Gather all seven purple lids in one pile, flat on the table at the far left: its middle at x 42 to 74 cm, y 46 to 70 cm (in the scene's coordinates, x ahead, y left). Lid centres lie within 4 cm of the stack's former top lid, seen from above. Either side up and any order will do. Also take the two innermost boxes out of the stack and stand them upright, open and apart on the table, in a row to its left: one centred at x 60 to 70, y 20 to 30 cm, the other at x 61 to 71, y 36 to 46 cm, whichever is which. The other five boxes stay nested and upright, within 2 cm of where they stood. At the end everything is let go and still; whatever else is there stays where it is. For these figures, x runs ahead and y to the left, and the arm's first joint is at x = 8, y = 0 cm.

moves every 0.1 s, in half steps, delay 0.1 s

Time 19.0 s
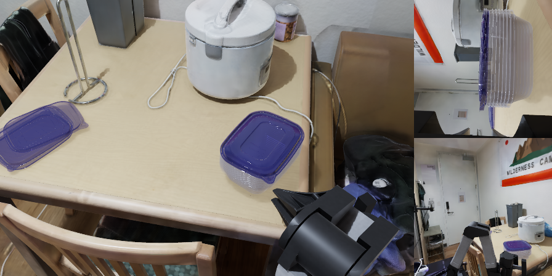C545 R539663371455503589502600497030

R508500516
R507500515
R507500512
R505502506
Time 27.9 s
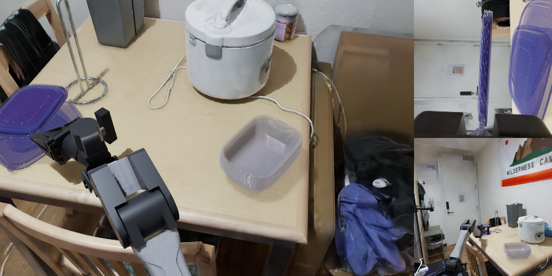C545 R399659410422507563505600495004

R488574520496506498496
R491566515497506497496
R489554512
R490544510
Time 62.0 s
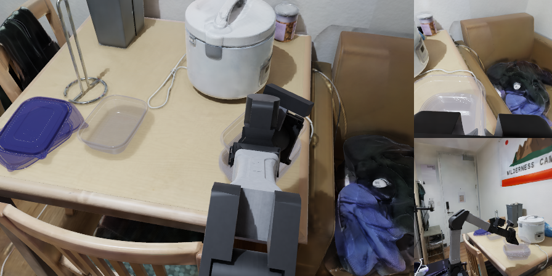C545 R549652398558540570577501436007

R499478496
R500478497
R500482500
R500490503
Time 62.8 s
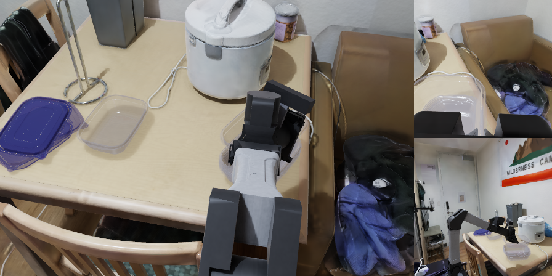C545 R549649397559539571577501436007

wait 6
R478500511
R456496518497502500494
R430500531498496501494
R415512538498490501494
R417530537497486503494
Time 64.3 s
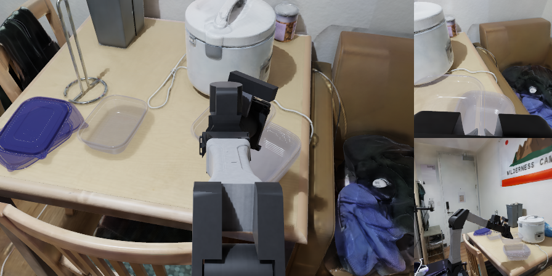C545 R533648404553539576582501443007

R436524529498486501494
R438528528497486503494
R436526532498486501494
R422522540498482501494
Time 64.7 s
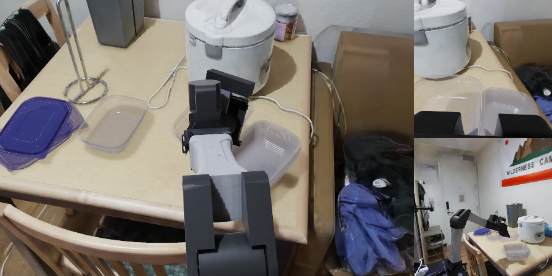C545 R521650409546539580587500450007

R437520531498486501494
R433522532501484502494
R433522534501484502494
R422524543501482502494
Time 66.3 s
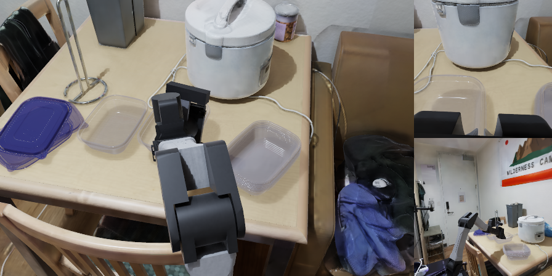C545 R498666423532537587593502464007

R495554491492496499494
R496558488492496499494
R496558488492496499494
R496552488492496499494
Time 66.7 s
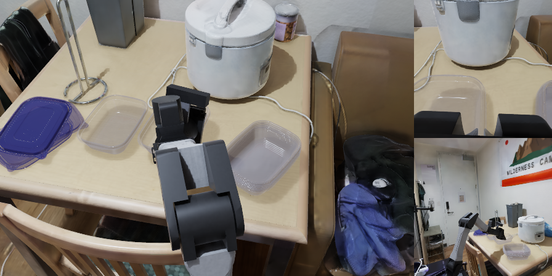C545 R498668423532537587593502464007

R497546490492496499494
R497542490494496499494
R497540490494496499494
R497540490494496499494
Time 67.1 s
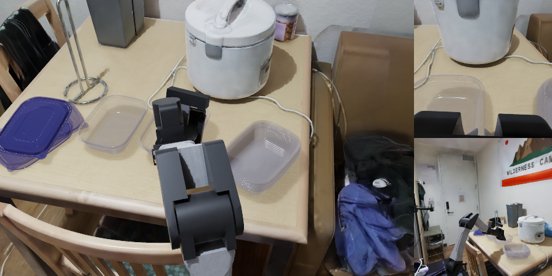C545 R498669423532538587593501464007

R497540490494496499494
R495536491494496499494
R496524495494496499494
R497506500
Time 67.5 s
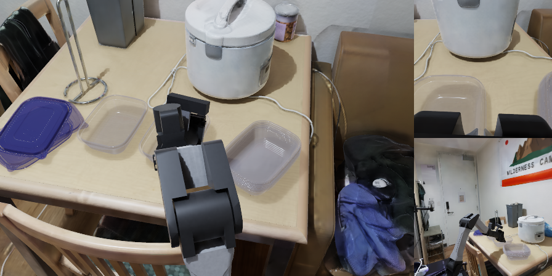C545 R498674422532540586594500465007

hold
hold
hold
hold
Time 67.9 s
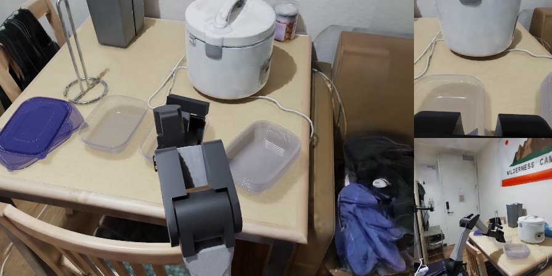C545 R498674422531540586594500466007

R500498500500500500519
R500498500500500500519
R500498500500500500518
hold
hold
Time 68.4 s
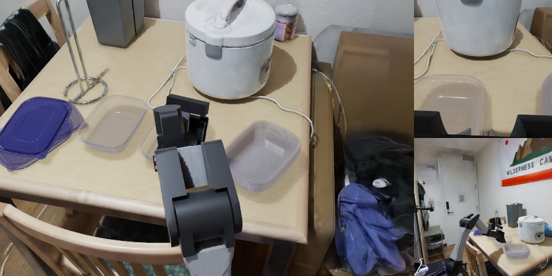C545 R497674422530540586594500467026

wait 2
R502484493494500499500
R503470485490500498500
R502436470487498497500
R498396460490496500500
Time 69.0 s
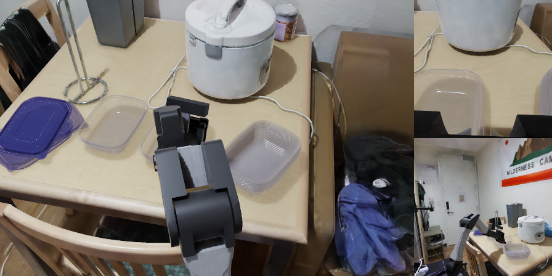C545 R498676421531543585594498467025

R500370430489490506522
R498368406488484510522
R503386387482482510529
R507420373475480507515
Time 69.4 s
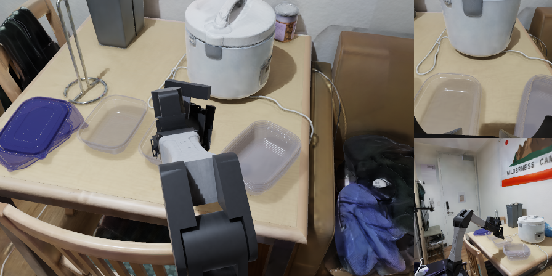C545 R498657411525548584596499472053

R512452395478486505519
R515468418484490503506
R511490447487494500505
R506502467490496500500
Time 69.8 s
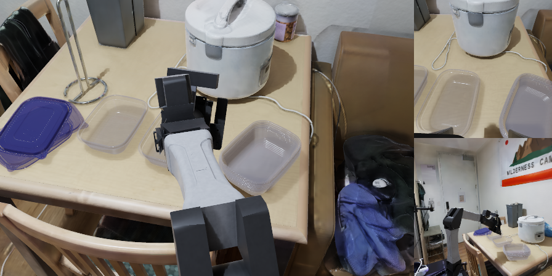C545 R499644398518552583598501478075

R504508479493498501500
R505506483
R505502488
R505500488
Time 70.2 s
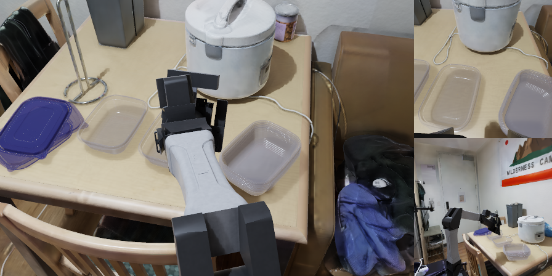C545 R498645396517555582598501480073

R505496491
R502492493
R500492497
hold
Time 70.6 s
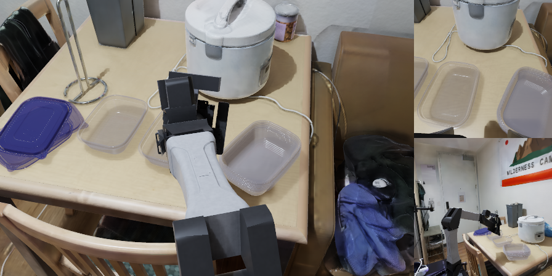C545 R499645395517556581598500480073

hold
hold
hold
hold
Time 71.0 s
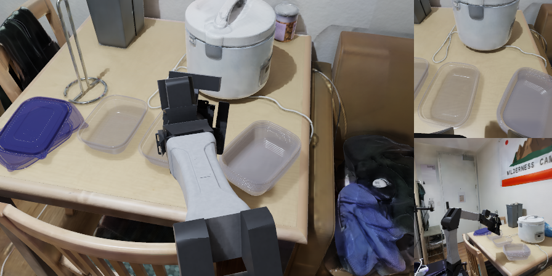C545 R499644395517556581598501480073

hold
hold
hold
hold
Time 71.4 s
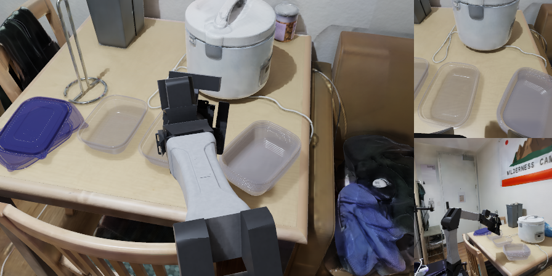C545 R499644395517556581598501480073

hold
hold
hold
hold
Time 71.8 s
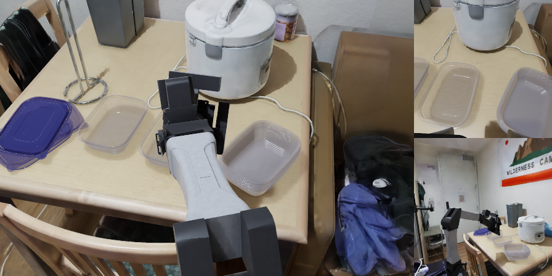C545 R499644395517556581598501480073

done
